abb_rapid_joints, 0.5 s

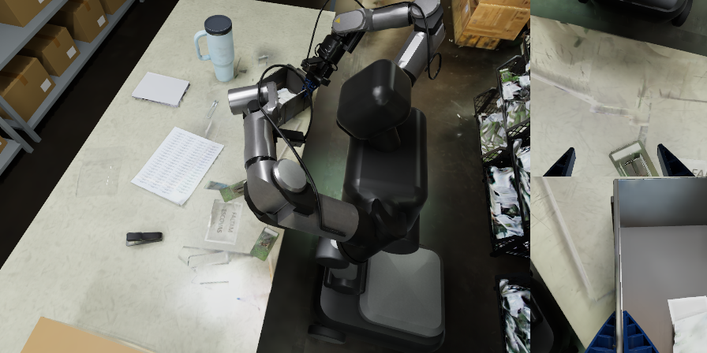R joints 112 -82 -94 -117 21 -52 2, 263 -366 91, 37 53 -76, 82 -58 0, 3. L joints -124 42 -83 -85 -51 -89 5, 312 -7 142, -17 -4 -99, -26 97 0, 59. Camera 183 570 1021, 12 -50 -86, -97 -24 0
T_ROB_R: MoveAbsJ [112.2,-82.4,-94.4,-116.7,20.9,-51.6,2.4], vmax, fine, tool0;
T_ROB_R: g_MoveTo 3.0;
T_ROB_L: MoveAbsJ [-123.6,41.8,-83.0,-84.6,-50.9,-89.2,4.7], vmax, fine, tool0;
T_ROB_L: g_MoveTo 59.4;

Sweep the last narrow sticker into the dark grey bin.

T_ROB_R: MoveAbsJ [112.3,-82.6,-94.4,-117.0,21.2,-51.2,2.8], vmax, fine, tool0;
T_ROB_R: g_MoveTo 20.4;
T_ROB_L: g_MoveTo 59.9;
